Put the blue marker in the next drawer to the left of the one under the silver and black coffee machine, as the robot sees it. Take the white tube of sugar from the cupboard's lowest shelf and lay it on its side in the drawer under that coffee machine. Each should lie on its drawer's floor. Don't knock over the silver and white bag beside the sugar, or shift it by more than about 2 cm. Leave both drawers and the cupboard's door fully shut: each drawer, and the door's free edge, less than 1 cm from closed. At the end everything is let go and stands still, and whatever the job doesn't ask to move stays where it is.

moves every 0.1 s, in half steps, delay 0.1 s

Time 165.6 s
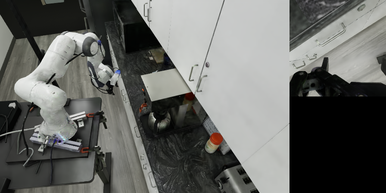C548 R435785519534594504473514405088e410627460

hold
hold
hold
hold
hold
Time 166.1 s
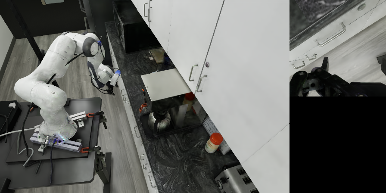C548 R435786519534594504473514405088e410627460

hold
hold
hold
hold
hold
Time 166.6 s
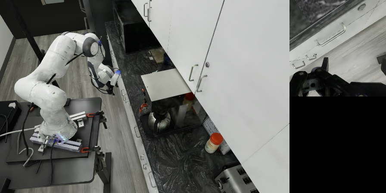C548 R435786519534594504473514405088e410627460

hold
hold
hold
hold
hold
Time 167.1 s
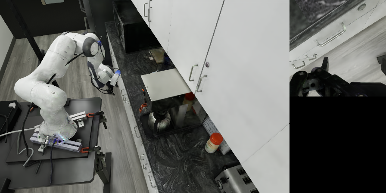C548 R435786519534594504473514405088e410627460

done
